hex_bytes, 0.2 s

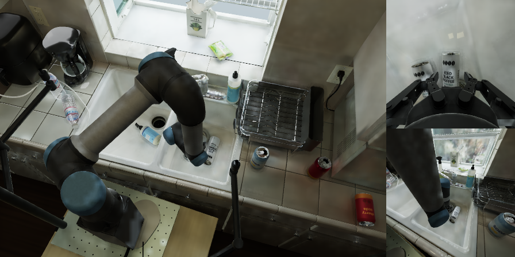R -5 1337 668, -1 100 -3, -84 1 55, 70. Camera 1210, 0 86 50, 100 0 0

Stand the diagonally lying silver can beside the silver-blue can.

7F77FB9337F17F28152C7
